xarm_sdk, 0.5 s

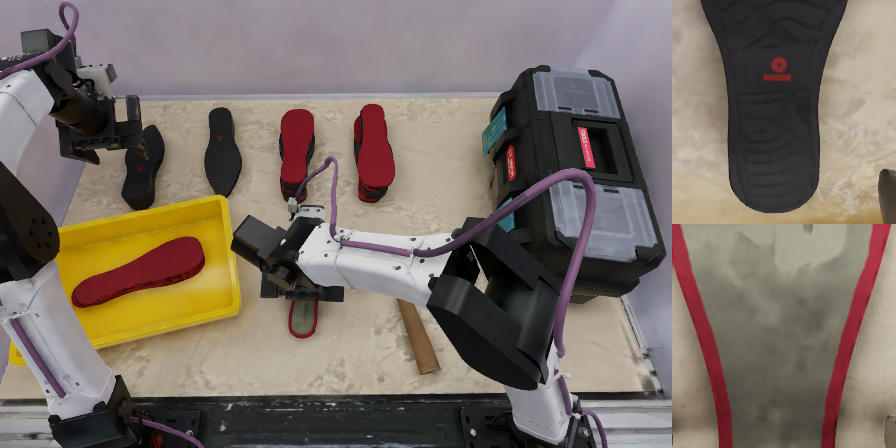R 236 47 18, 35 -2 -93, -6 -100 0, 89. L 489 420 108, 40 6 -91, 15 -99 0, 89. Camera 0 -7 694, 49 -1 -87, -1 -100 0
right.set_servo_cartesian([235.6, 46.6, 17.6, 179.8, -20.8, -3.2])
right.set_gripper_position(839)
left.set_servo_cartesian([489.4, 419.9, 107.9, -179.7, -24.0, 8.2])
left.set_gripper_position(839)

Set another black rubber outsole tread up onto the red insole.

right.set_servo_cartesian([235.5, 46.0, 56.2, 180.2, -20.7, -3.1])
right.set_gripper_position(850)
left.set_servo_cartesian([494.5, 418.9, 57.2, -179.6, -24.4, 8.7])
left.set_gripper_position(848)
